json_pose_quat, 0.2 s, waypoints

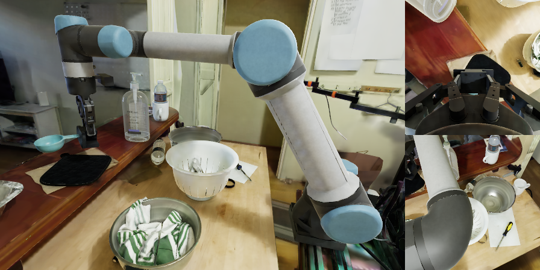R 742 95 276, 0 0 -100, -77 64 0, 50. Camera 267 619 517, 19 -91 -38, -97 -23 4
{"arm": {"position": [0.742, 0.095, 0.276], "rotation": [0.000, -0.424, 0.906, 0.000], "gripper": 0.050}}

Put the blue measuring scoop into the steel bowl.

{"arm": {"position": [0.696, 0.078, 0.274], "rotation": [0.001, -0.423, 0.906, 0.000], "gripper": 0.010}}
